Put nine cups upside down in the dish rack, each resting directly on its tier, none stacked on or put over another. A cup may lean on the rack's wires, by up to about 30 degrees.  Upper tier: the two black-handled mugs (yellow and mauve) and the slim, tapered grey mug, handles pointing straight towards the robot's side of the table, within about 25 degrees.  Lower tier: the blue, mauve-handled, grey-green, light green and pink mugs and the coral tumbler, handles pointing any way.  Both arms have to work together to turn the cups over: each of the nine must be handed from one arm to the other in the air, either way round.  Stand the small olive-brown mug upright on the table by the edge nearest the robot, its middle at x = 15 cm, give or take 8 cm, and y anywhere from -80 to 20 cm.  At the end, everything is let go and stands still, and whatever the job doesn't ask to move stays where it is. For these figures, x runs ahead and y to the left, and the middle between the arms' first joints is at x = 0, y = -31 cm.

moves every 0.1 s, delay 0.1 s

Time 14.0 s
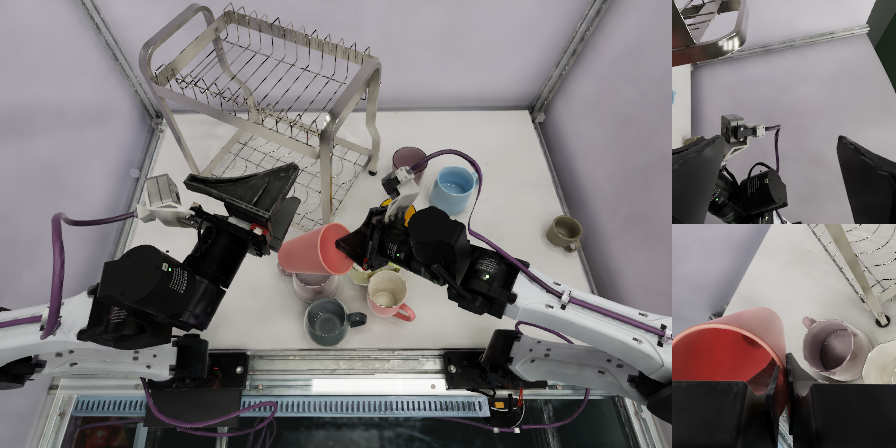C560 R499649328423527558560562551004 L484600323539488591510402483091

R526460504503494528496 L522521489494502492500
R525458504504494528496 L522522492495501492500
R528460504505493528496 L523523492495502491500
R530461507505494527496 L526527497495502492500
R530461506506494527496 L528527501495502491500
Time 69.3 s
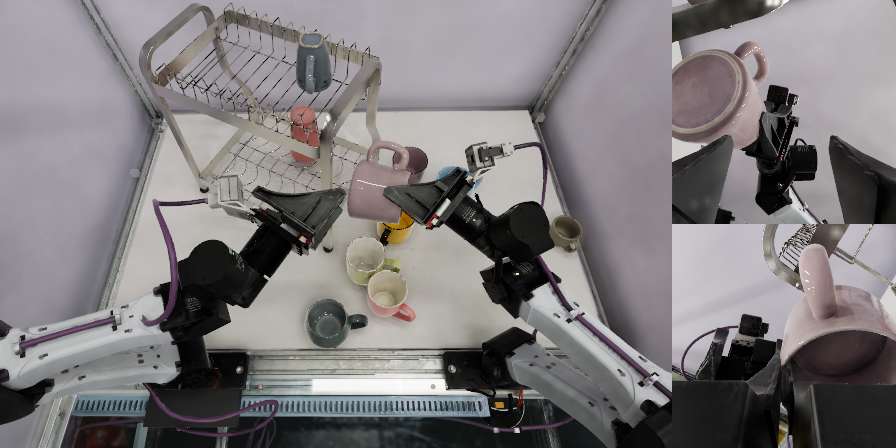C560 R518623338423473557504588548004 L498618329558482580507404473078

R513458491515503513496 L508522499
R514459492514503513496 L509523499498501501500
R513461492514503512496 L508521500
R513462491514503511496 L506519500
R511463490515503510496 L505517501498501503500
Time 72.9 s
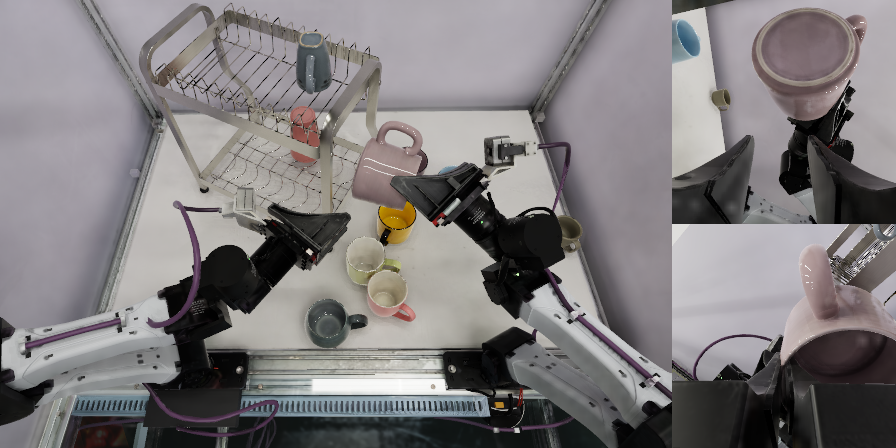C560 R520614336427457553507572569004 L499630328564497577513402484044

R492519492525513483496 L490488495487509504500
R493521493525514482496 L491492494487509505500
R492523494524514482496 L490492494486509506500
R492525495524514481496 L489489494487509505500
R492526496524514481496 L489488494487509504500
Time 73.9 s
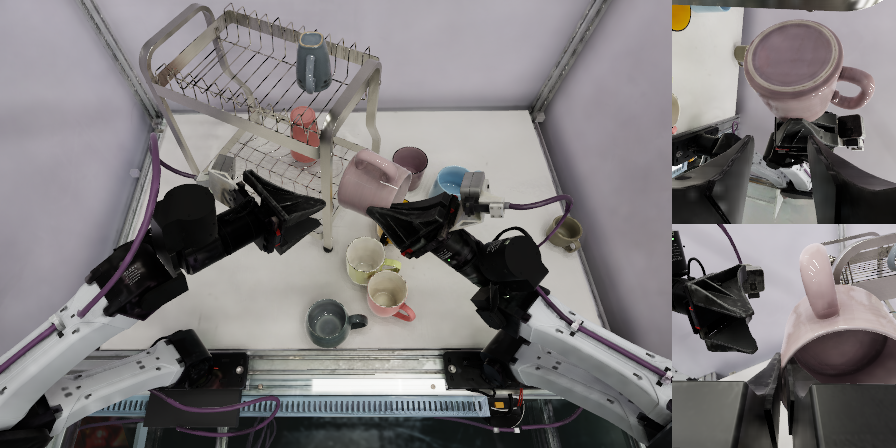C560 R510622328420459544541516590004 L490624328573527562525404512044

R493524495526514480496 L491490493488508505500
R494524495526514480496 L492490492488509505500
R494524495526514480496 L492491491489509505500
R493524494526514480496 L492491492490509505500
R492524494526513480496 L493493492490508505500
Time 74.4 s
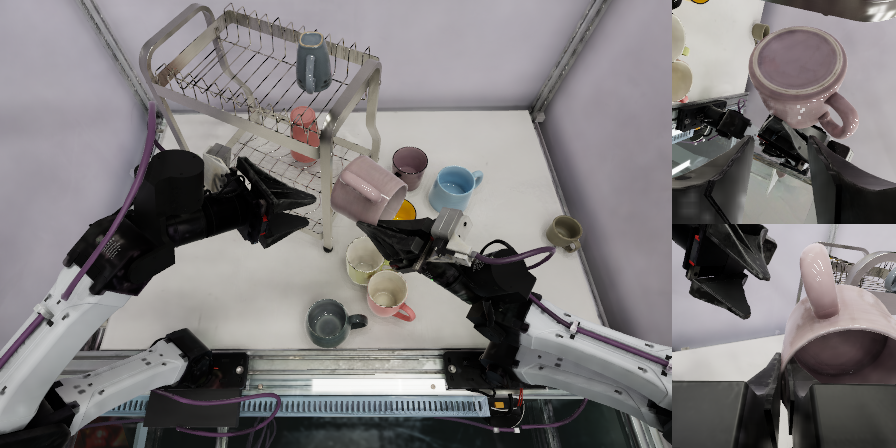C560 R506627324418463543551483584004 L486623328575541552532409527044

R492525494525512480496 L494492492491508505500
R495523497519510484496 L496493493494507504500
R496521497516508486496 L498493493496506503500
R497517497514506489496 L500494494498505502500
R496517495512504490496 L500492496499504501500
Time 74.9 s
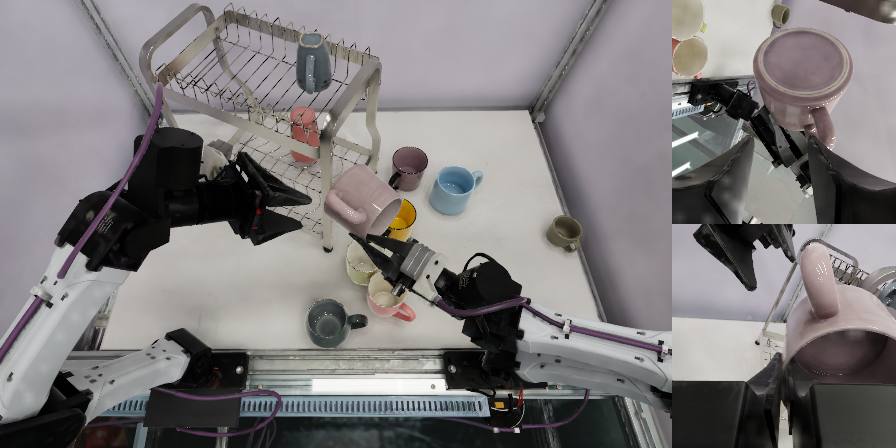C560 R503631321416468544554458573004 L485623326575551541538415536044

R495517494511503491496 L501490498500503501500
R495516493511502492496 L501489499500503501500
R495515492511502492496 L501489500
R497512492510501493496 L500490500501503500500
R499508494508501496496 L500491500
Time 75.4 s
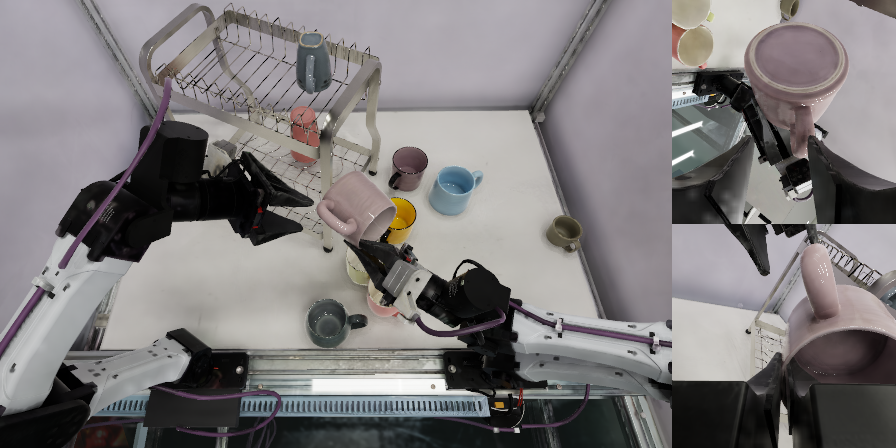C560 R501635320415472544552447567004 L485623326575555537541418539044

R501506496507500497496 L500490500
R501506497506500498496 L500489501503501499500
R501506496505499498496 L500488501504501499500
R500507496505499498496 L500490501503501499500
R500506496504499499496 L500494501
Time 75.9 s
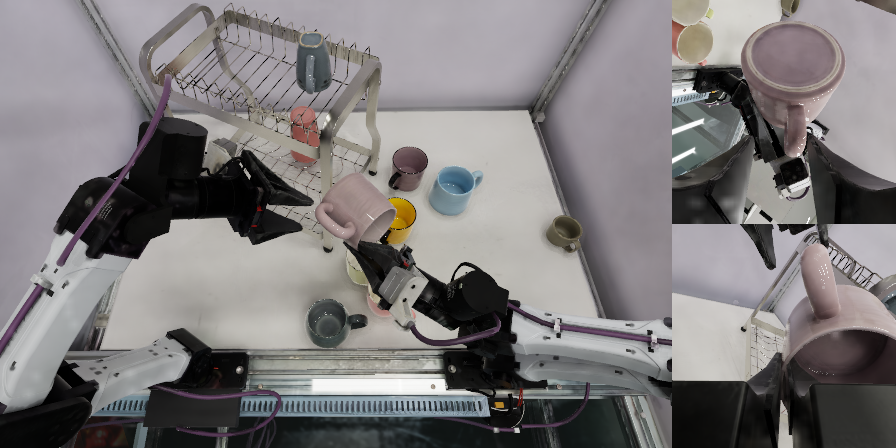C560 R501636320415473545552443564004 L485621325576555536542417538044

R499502496503498500496
R499498496
R499497497
R499498498
hold
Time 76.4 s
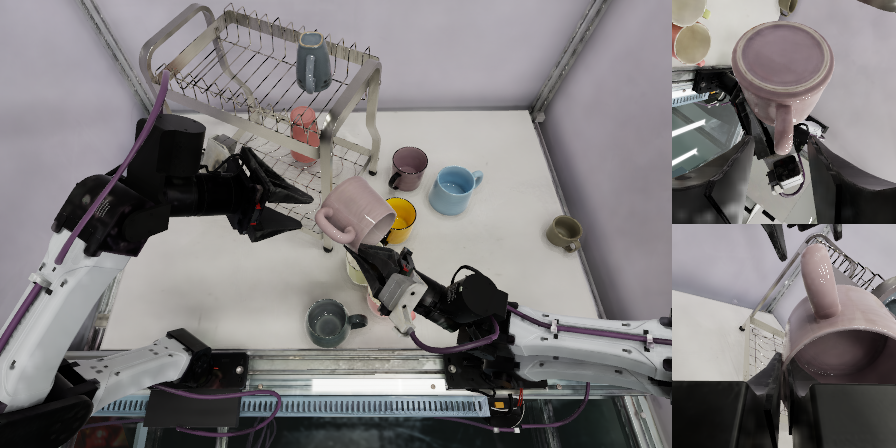C560 R501636319414472543551441563004 L485620325576554536542417537044

hold
R500502500
R500502501
R500502501
R500502501
R500502501
R500502501
R500502501
R500502501 L509503501501500501500
L516505502501501502500
R500502501 L521506504501501503500
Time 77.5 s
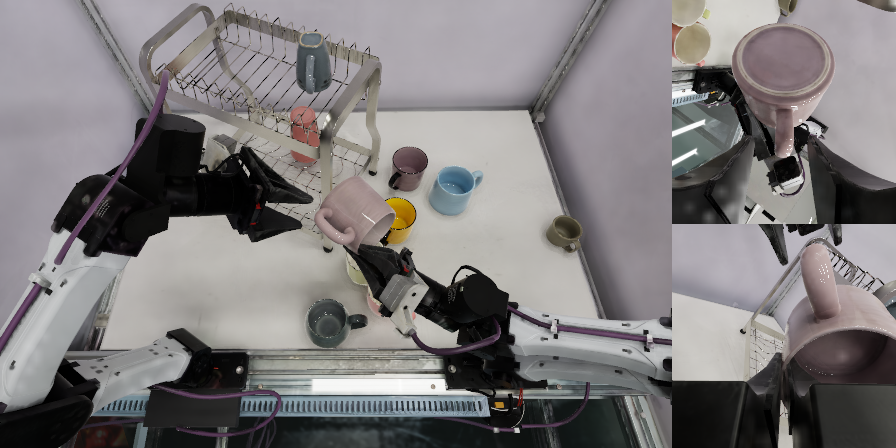C560 R501636319414471542551441563004 L486621325576555535542417537044

L518505507
L515503508502498501500
L512501505503498499500
L512501503503498499500
L512503503
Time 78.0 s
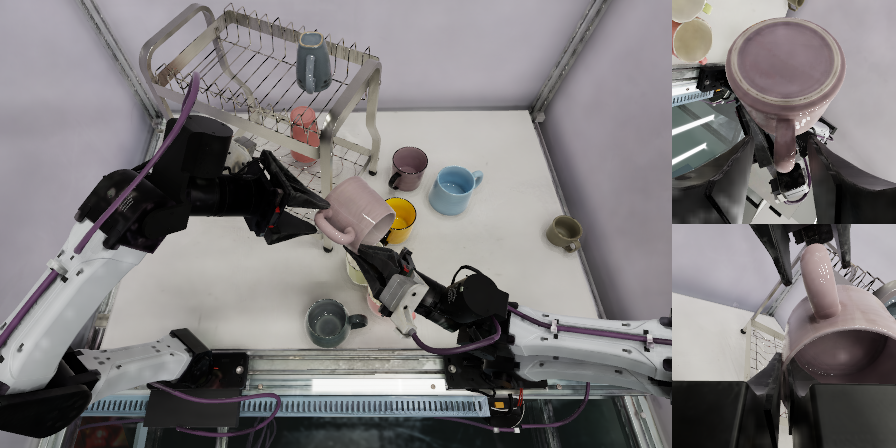C560 R501636319414471542551441563004 L491623325576557532546419536044

L511506503
L511508503500498500500
L511511504
L509512505
L507512505
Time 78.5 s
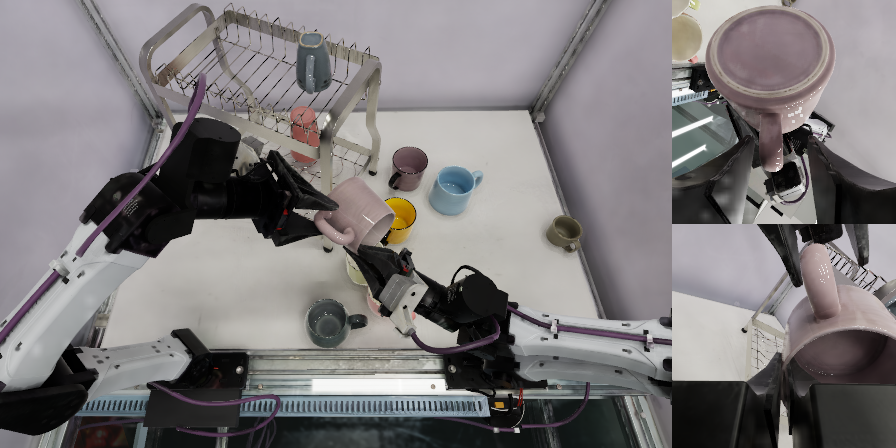C560 R500637319414472542550441563004 L495622323577555533545417534044

L505511505
L504509505
L503510505
L503508504
L502505503
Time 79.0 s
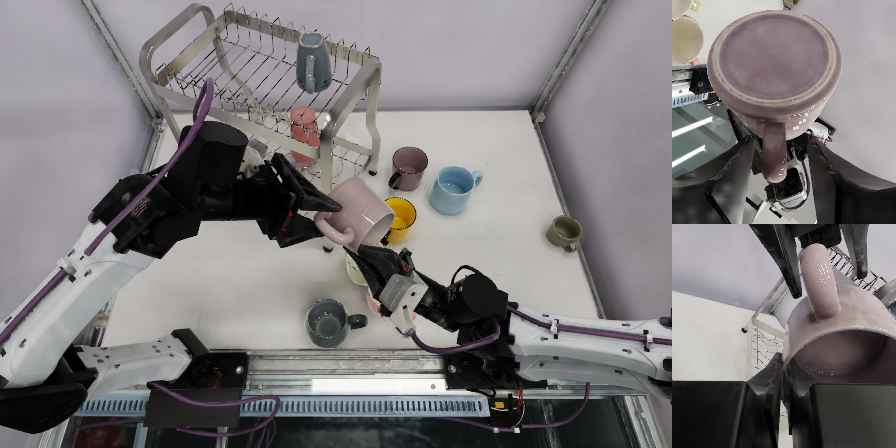C560 R500637319414472542550441563004 L496624324576556533545418535044

L501501502
hold
hold
hold
L500500500500501501460
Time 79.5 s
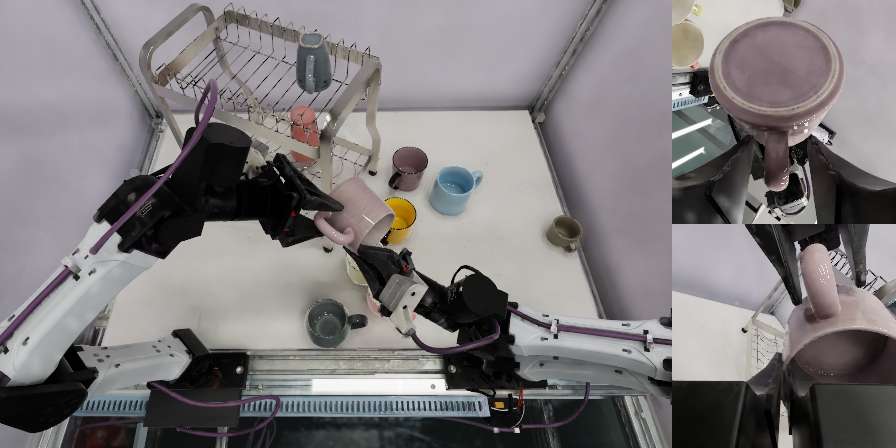C560 R500637319414472542550441563004 L496625325575556534545418535044

L500500499500501501460
L500500499500501501468
L500498499501501500485
L499498499501501500485
L499498499501501500485
hold
L500498498
L500498498
L500498499
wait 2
L500499498
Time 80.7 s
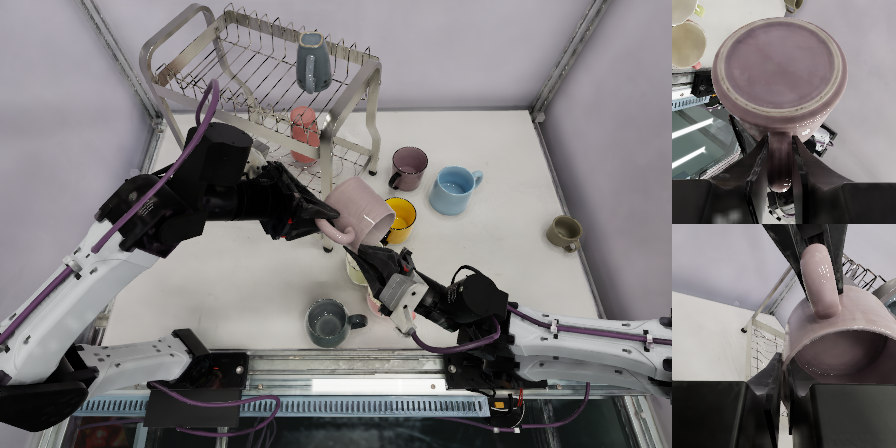C560 R501637319414471542551442563004 L496625325575557534545418536016

L500499498
L500499499
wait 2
L500499498
L500499498
R500500499500500500536
R500500499500500499536
R500501500499501499531
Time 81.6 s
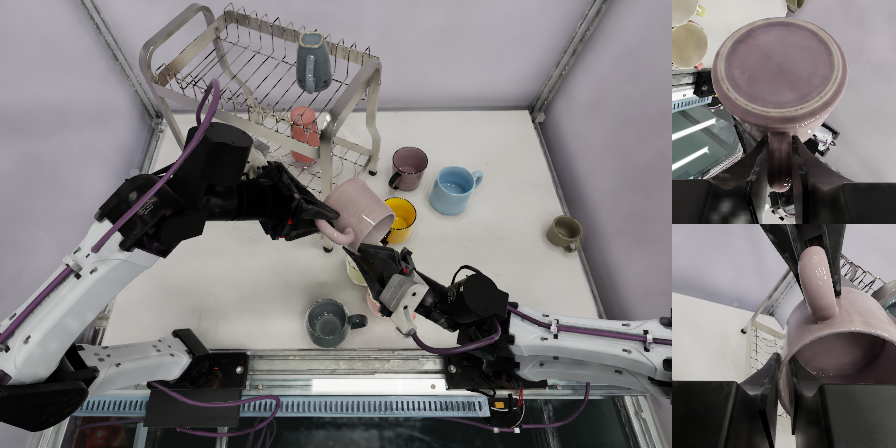C560 R501636318414470541551441563022 L496626324575558533547419535016

R500506502498501498500 L503493503500498497490
R499508503497502497500 L504491504501498495490
R498508503497501497500 L504491504501498495490
R498508502497501497500 L504491504501498496490
R504514501497504494500 L503490506501500496490
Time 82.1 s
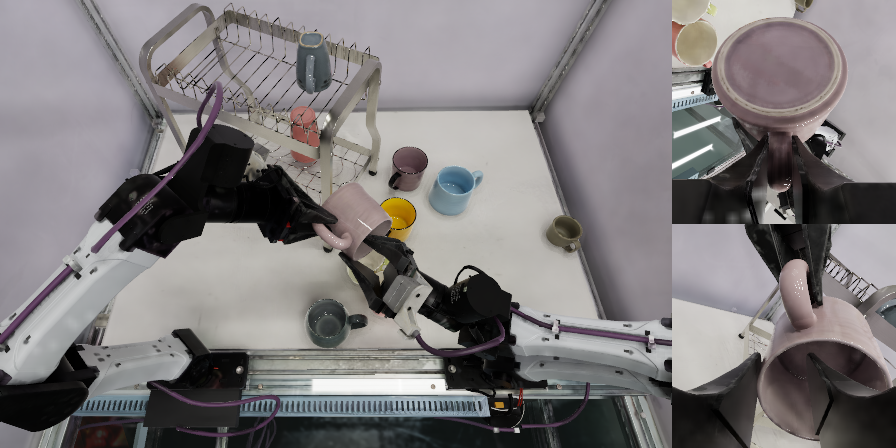C560 R501635318414469541551441563039 L495627324574559532549420535016

R511519500497506492500 L501491508501502497490
R521516489498506493500 L493496505506503498490
R529513479499504495500 L486499503511505499490
R528516476499503495500 L483500499514505499490
R520525484494503493500 L475508492517507500490
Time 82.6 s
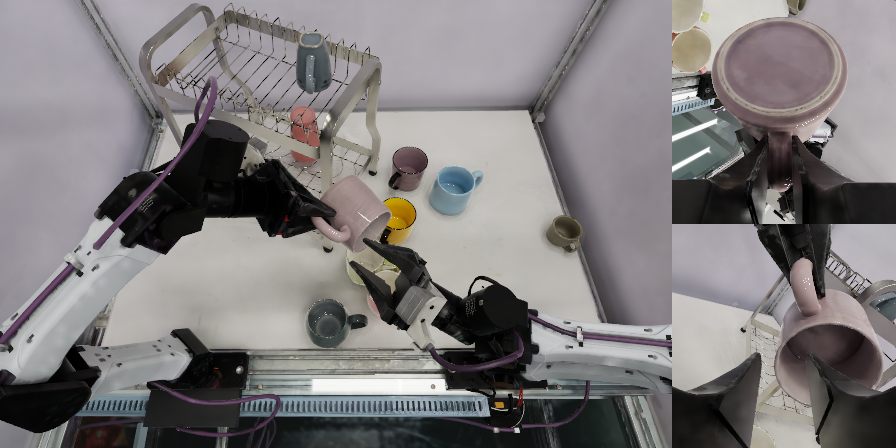C560 R507633312415470542552442563039 L494626326575556534547418533016

R512532494489503491500 L471514487519508500490
R504542507484504486500 L469519488522509501490
R503541514481503486500 L470520489523509501490
R505537523478503487500 L474518494525510501490
R508531528477503489500 L477518499525511501490
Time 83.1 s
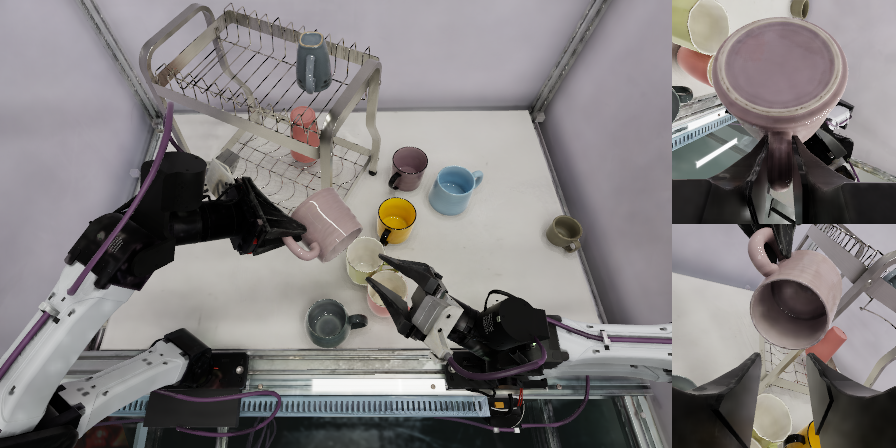C560 R512640311414481548550446568039 L482633323577549542548413513016

R511529529475502491500 L480518503526511501490
R512531527475499491500 L482518506526511502490
R506527515480496493500 L490511503520510501490
R507527514480495493500 L492509503519510501490
R507526514480495493500 L492508505519509501490
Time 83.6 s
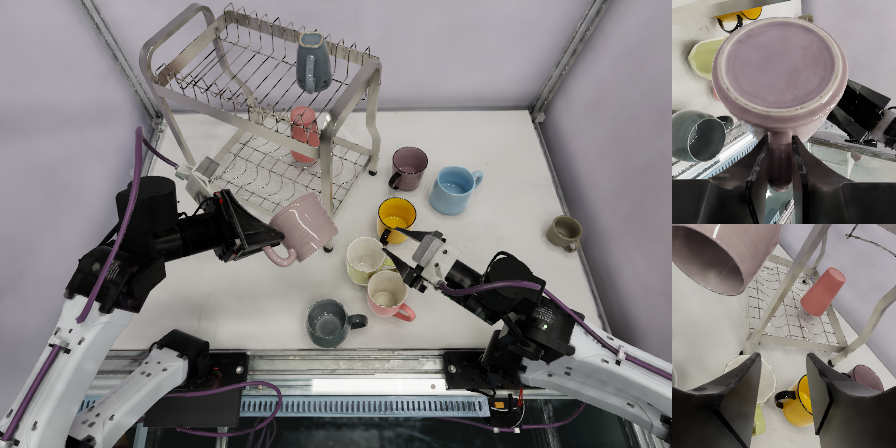C560 R520646326420501560554458573039 L473640326578540548550414490016

R510521517482497494500 L491511505518508500490
R513520521482499495500 L490513507518507501490
R513522519482498495500 L491512506518508501490
R514521521483499495500 L492511507518508501490
R518521524482501495500 L491511508519507501490
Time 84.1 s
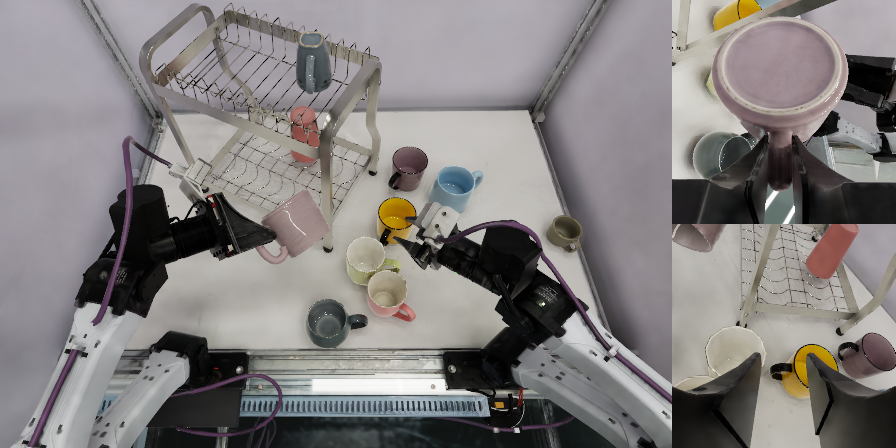C560 R527653337424519562555468577039 L468644329580531552550418473016

R517521523482500495500 L491511508519508501490
R518520523483500495500 L491511508519508502490
R520520524483501495500 L491511509519507502490
R521520524483501495500 L492513510519507502490
R522520524483501495500 L492515510518507502490
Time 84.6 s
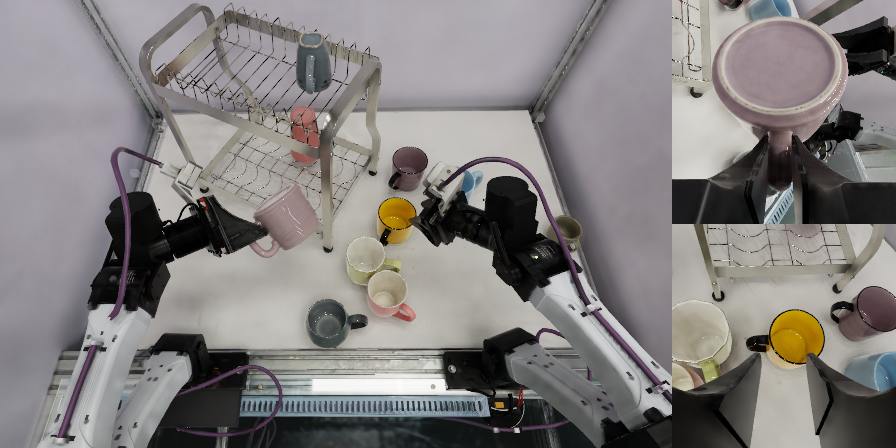C560 R536660350432539562561482577039 L464649334581521555550426456016

R523519524484501495500 L492516511517507502490
R523518525484501495500 L492516512516506502490
R523520525483501495500 L492516512516506502490
R515515515487500497500 L494512508512505501490
R516516514487500497500 L494513508512505501490
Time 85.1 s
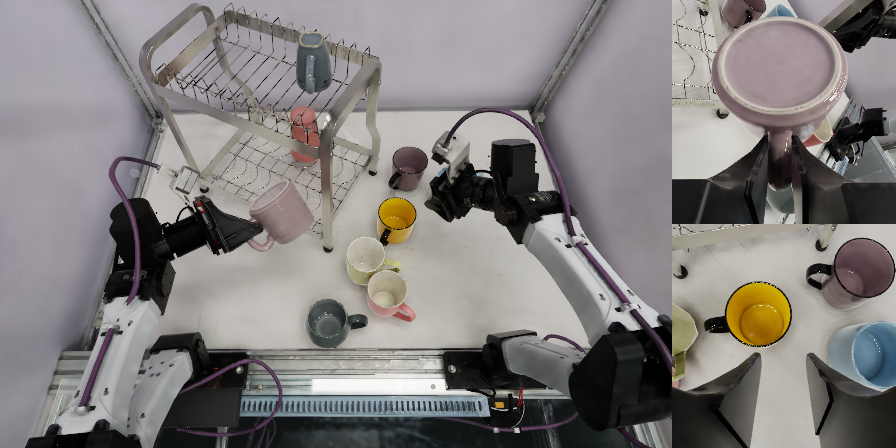C560 R547667363441556558566493574039 L460655340582513556549435442016

R518516515486500497500 L494514509513505502490
R522516523484501497500 L492519510513504502490
R518515518487501498500 L493517508510503502490
R514515511487500498500 L494515506509503501490
R511513507489500499500 L495512505508503501490
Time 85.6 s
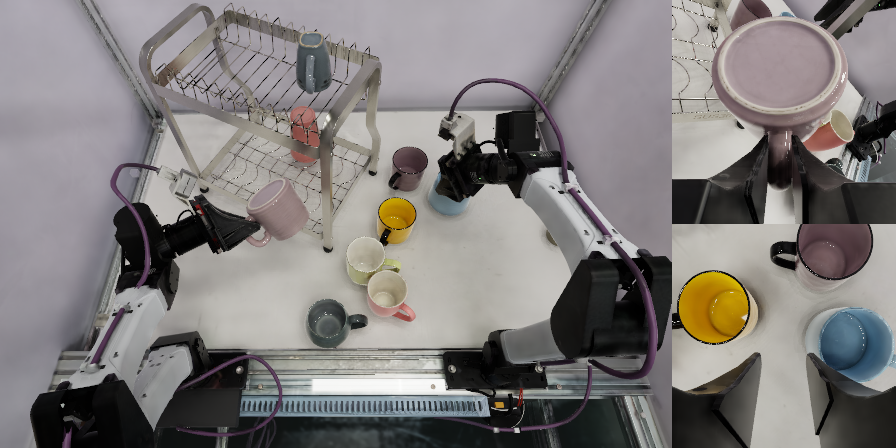C560 R555671373447567551570501571039 L457660344584506554548443433016

R512510510490500499500 L496514505506502501490
R512512509491501499500 L495516504503501501490
R511512505491501499500 L496514503503501500490
R509509503493500499500 L496513502
R508508502494500499500 L496513502
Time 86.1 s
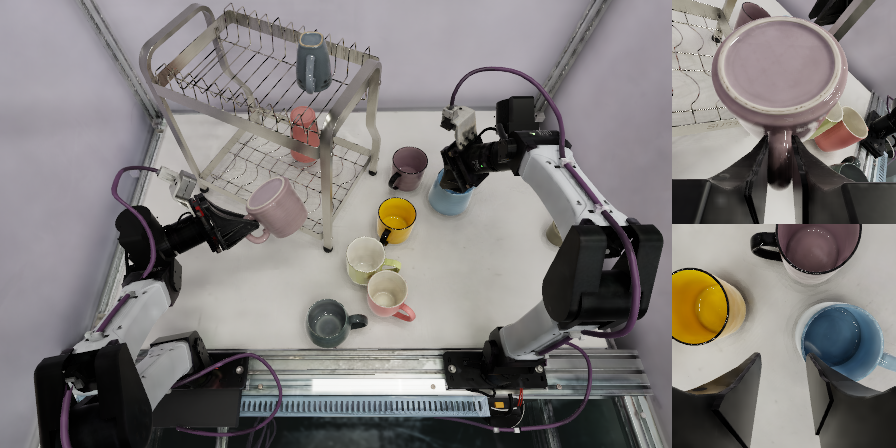C560 R558674378449572546571506570039 L456662347585502552546450427016

R508508502494500499500 L497512501
R508508502494501499500 L497511501499499500490
R508509502494501499500 L496514501
R507508500494500499500 L496514501496499499490
R506507498495500500500 L497514500495498499490
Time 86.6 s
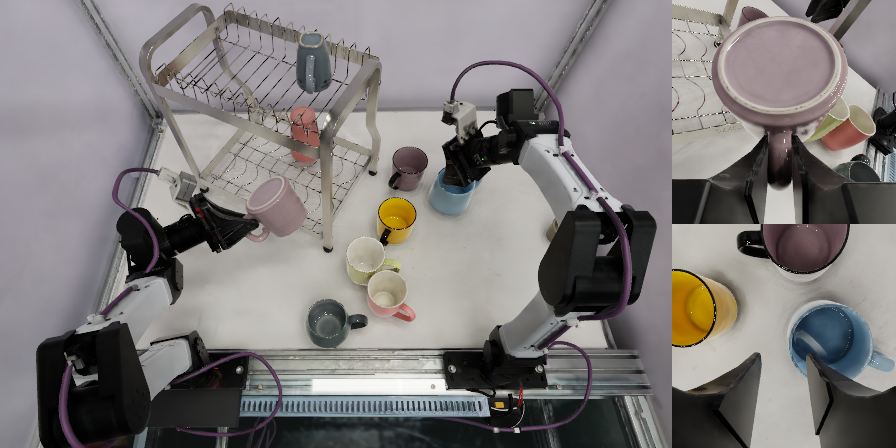C560 R560675381450575544572507569039 L456663348586500551545454423016

R504506496496500500500 L498512500495498499490
R503506495497500500500 L498511499495498499490
R503505495 L498511499494498499490
R502505495 L498511499494498499490
R502505496 L498511499494498498490
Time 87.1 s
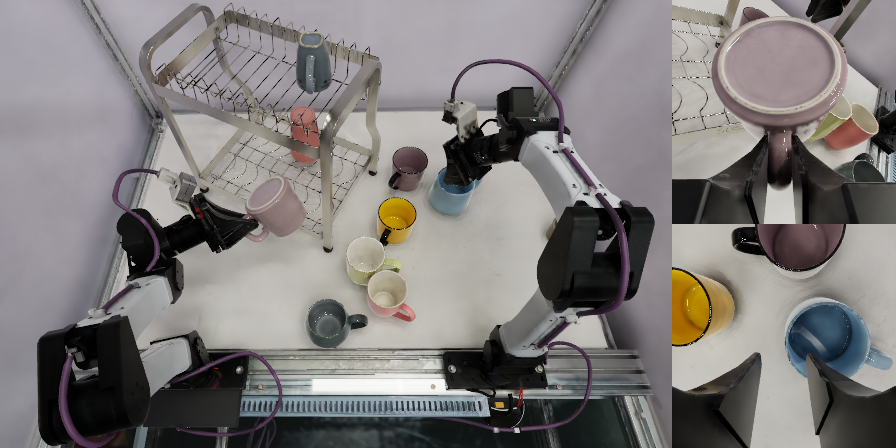C560 R561675382451576543572508569039 L456664348586500551545455423016

R501504497 L498509500494498499490
R500504497 L499507500495499499490
R499503498 L499502501
R499502499 L499499502
R499502499 L499499502
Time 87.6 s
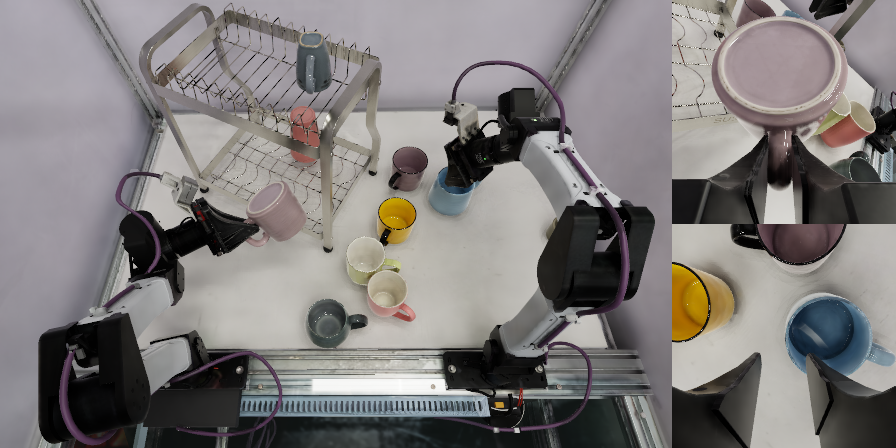C560 R562676381451577542572509568039 L455667347586502551545450426016

R499502499 L499498502
R499501499 L499498502
L500498501
L500498501
L500498501
L500498501
L500498501
L500498501
R498504503501500501500 L503498516508499503490
R498507507503500501500 L505498531514498506490
R498507508503500501500 L506496533515498507490
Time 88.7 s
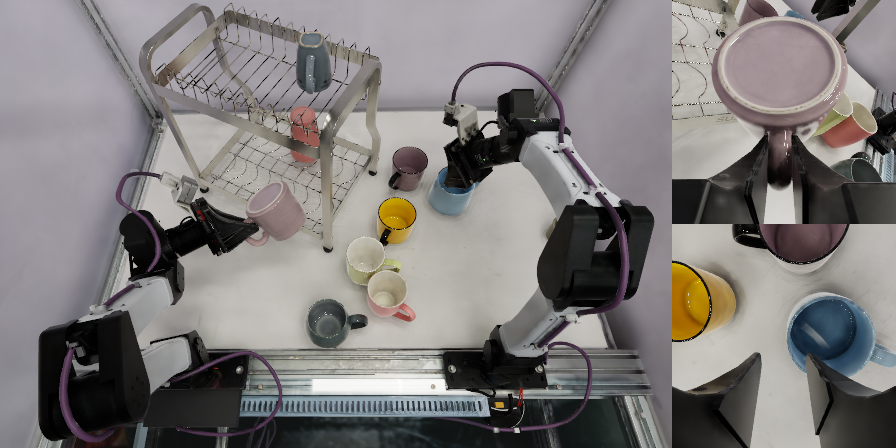C560 R561677380451577541572510569039 L455668349585502552546450427016

R497509510504500500500 L511496537517499508490
R495510510504500500500 L515496537517501508490
R494514509503500500500 L520500542516502508490
R496510509503501500500 L514500531513501506490
R495509509 L515500530513501507490
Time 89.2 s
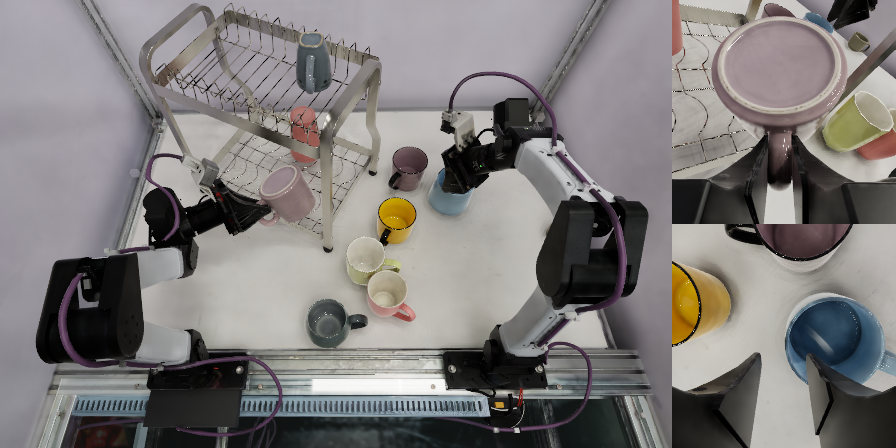C560 R561683381450577541572510569039 L460672362586504551548460422016

R494507508503501500500 L517498531515502507490
R493509507 L523500539515504508490
R493507507 L519501530512503507490
R494507507 L519502529511503507490
R495507507 L521501529511503508490
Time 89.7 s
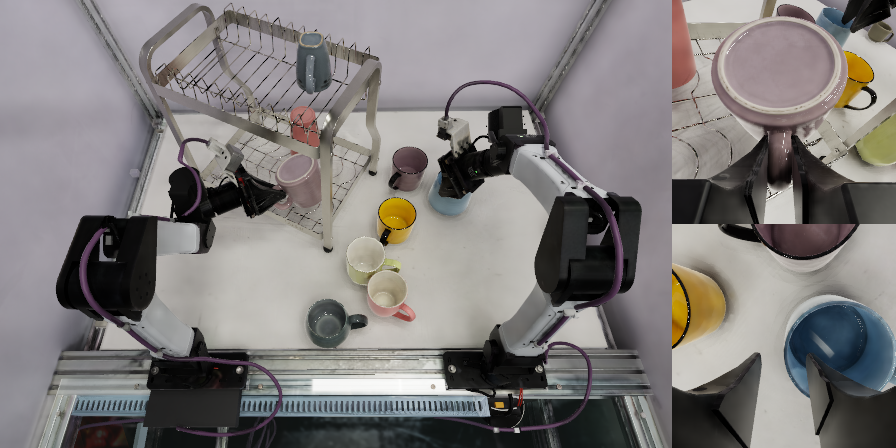C560 R560687381450577541571510569039 L467675374587507548548472417016

R495508507502501500500 L526503536511504509490
R495507506 L523504528509504508490
R495507506 L522505527508504509490
R495506506 L523504528507504510490
R494507506 L527502535509504511490
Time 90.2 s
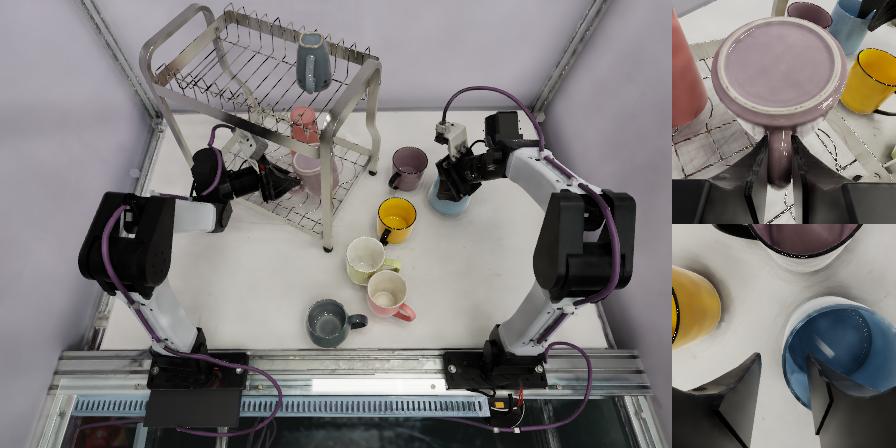C560 R560691381450577540571510569039 L475678386588512545547483413016

R494505506 L522500526507503509490
R495504506501501500500 L521500522506504509490
R495503506 L518500520504503510490
R496502506 L519497523505504510490
R496502506 L517495521505503509490
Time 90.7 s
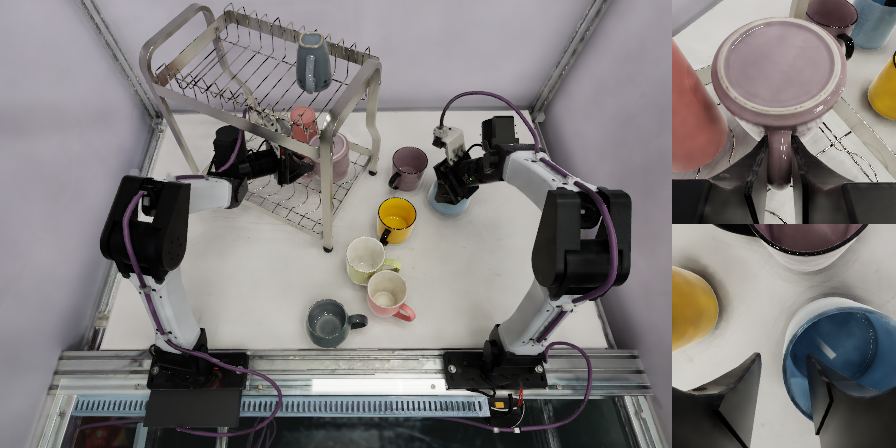C560 R560694381450577540571510570039 L482680397588520543545494411016

R496501505 L515496513504504507490
R495502505 L511502506503503504490
R495502505 L509505502503503502490
R495502505 L508505500503503501490
R496502505 L508503500504503500490
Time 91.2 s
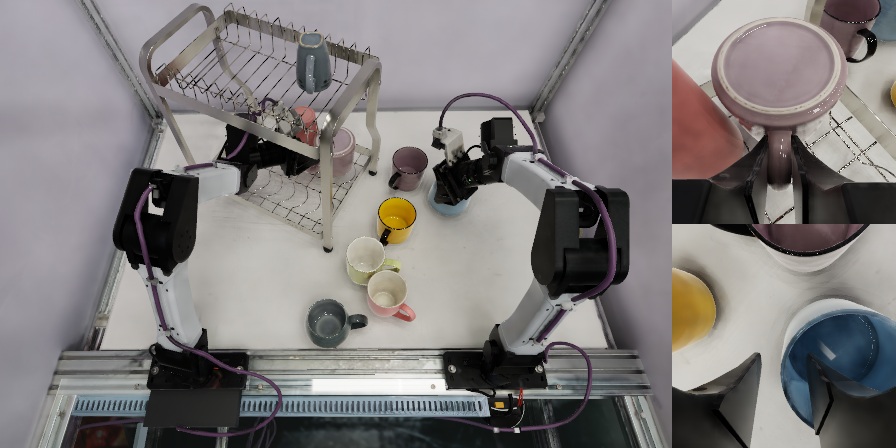C560 R559695382450577540571510570039 L485682403587526543544499410016

R496502504 L509499501505503499490
R496502504 L509501501504503498490
R496502504 L509502501504503498490
R496501505 L508501499503503499490
R496500505 L508500497502503499490
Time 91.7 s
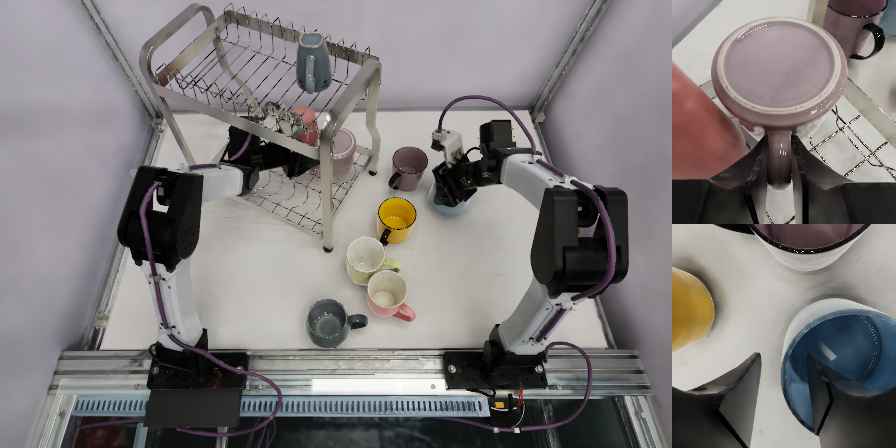C560 R559696382450577540571510570039 L486684404587525543544502410016

R496499505 L507500497
R496498504 L507500497
R496498504 L507500496
R496499504 L507500496
R498499503 L506501496
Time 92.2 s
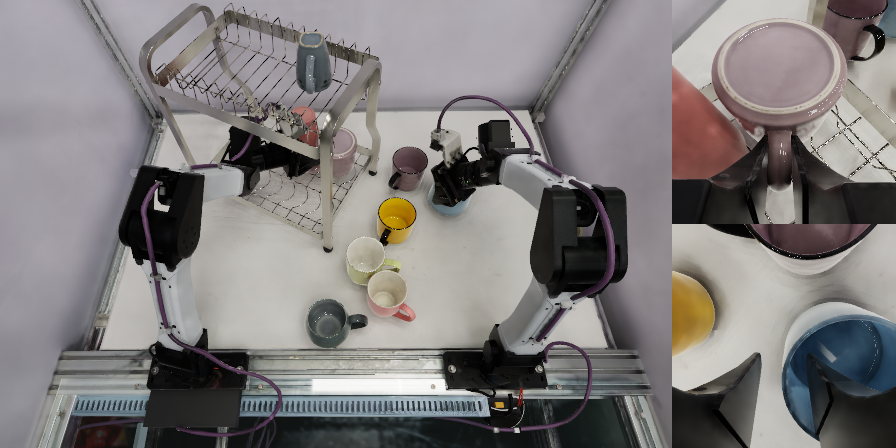C560 R558696382449576540571510570039 L486684404587524543544503410016

R501500502 L504501497
R502500501 L502501497
R502501501 L501501498
R502500500 L501501498
L501501498
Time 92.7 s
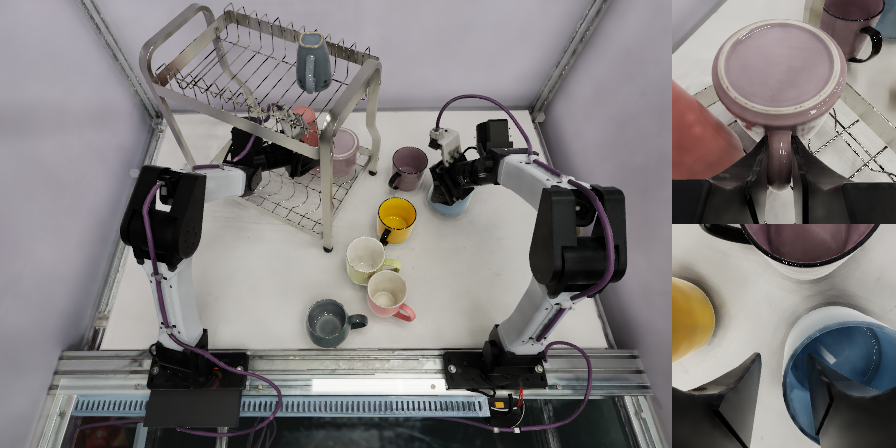C560 R558696383450576541572510569039 L487684404588524542543503410016

L501501498
L501501498
L500501498
L500501498
L501501498
L500500498
L501501498
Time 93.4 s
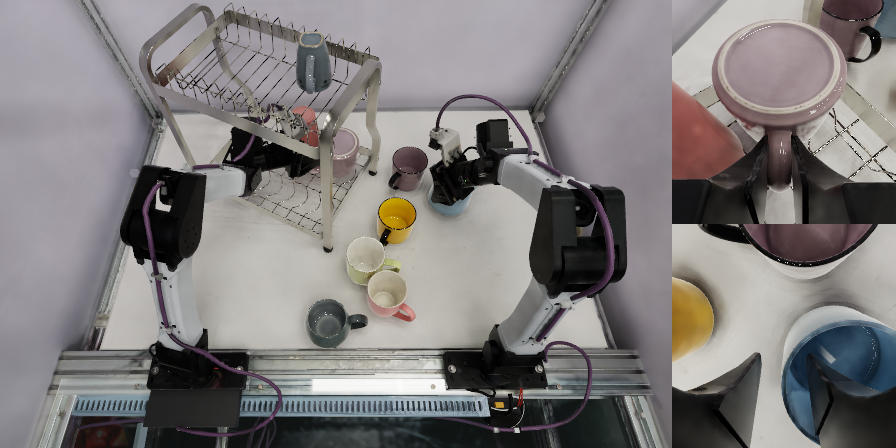C560 R558696383450576542572509569039 L487684404588523542542504409016

R500500500499500500460 L500501498499500500524
R500500500499500500460 L500501498499500500524
R500500500499500500473 L500500499499500500522
R501500499499500500495 L498502502
R501500500499500500494 L497502503499497501500
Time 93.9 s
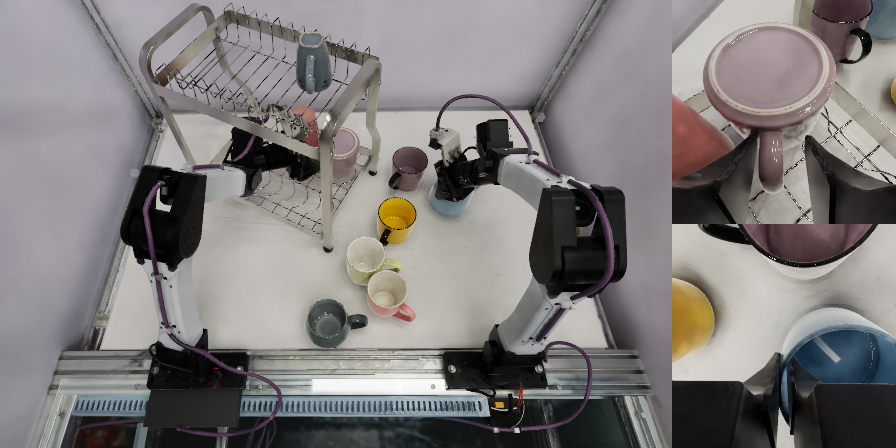C560 R558696383450576542572510569006 L488683402589522539539503408039

R501500499499500500494 L497502503499497501500
L497502503499497501500
R500501496498500500494 L488495497498498501500
R500501493496500500494 L480487492498499501500
R499490490495500500494 L472480486499498498500
R499478487494500500494 L466472480501497494500
R499464487492503502494 L468474475500496491500
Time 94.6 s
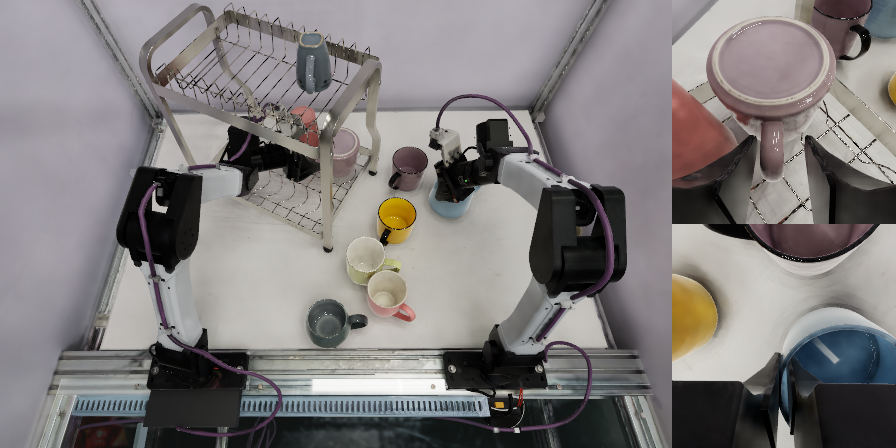C560 R558696381450578539572512568006 L485682401589523540541501409039

R498449492493507505495 L475478473500496490500
R498444498496509506495 L484483476499497490500
R496438504497512509495 L487484471497497489500
R495437503496515511495 L486481468496495487500
R494438502494517514495 L486479463495493485500
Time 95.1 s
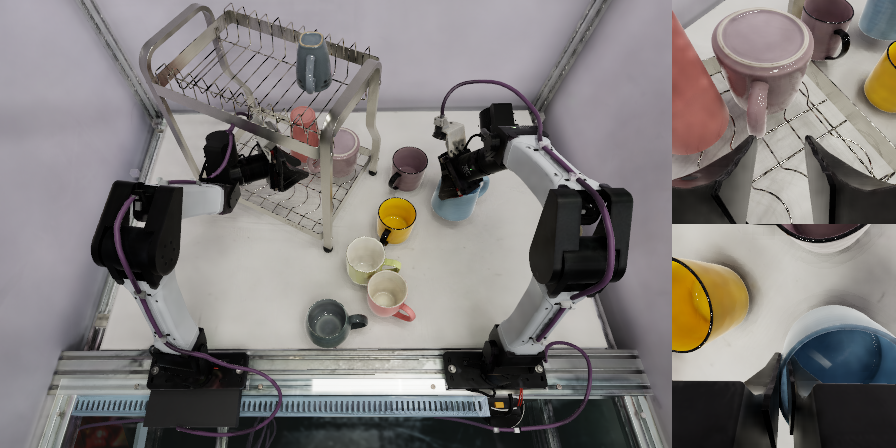C560 R558686377450582529576525559005 L477679392588517544546492412039

R492442500492518516495 L487475461494491484500
R490449497490519517495 L491473462493490483500
R488454495488519518495 L492473464492489484500
R487458494487519518495 L494474466492488484500
R486460495487519518495 L497477467490487484500
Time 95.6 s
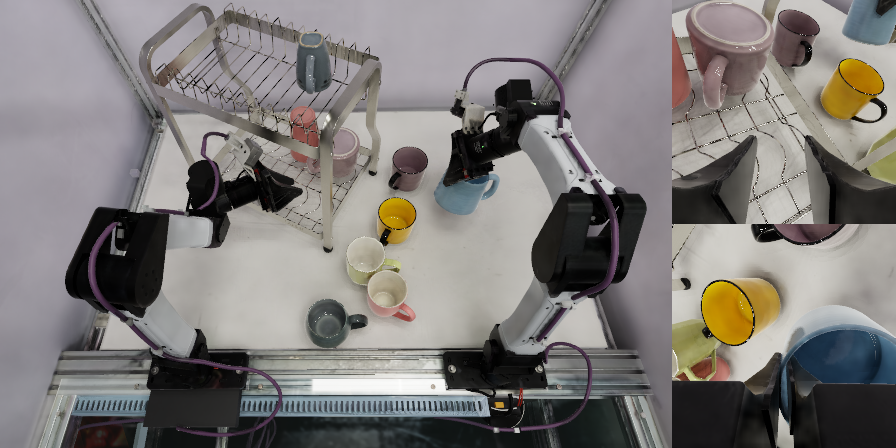C560 R557673376447580529583542536005 L474674376586507550550473418039

R486462496487519519495 L499479467489486484500
R486463496486519519495 L501481468488486484500
R486464496486519520495 L501481470488485484500
R487464496485519520495 L500482473488484484500
R486464495485519520495 L502484476487483484500
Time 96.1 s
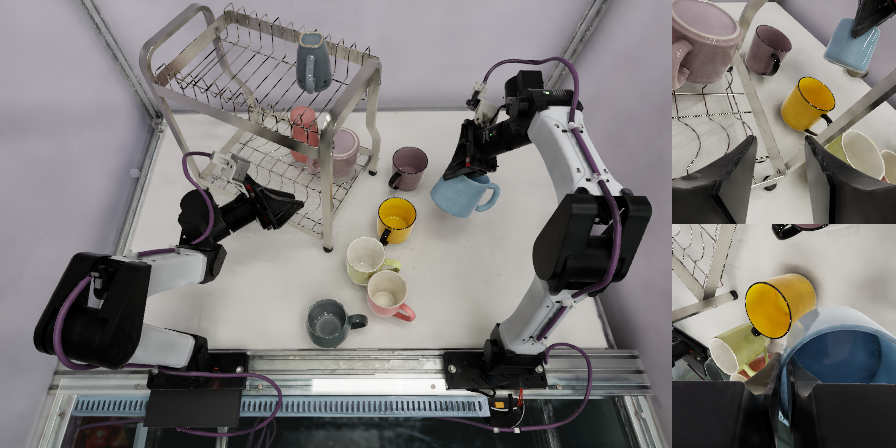C560 R555665374443577527581558507005 L476666362581499559552454428039

R486463494485520521495 L503488478486483485500
R485462494485520521495 L504491481485483485500
R485461493485520521495 L503494483484482486500
R485459492485520521495 L505495486484482486500
R484457491485520522495 L506495488484482486500
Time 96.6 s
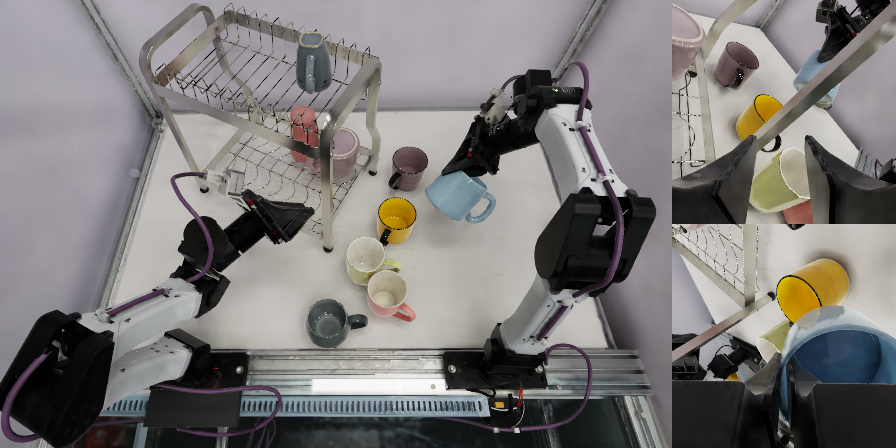C560 R554661373438574525570567476005 L483655350573490568548437439039

R484454490486520522495 L508495491484482485500
R484452488486520523495 L509496494484481485500
R485451486486520523495 L512492497485482485500
R484451484485520523495 L514486499486482485500
R485453484485520524495 L517479501487482484500
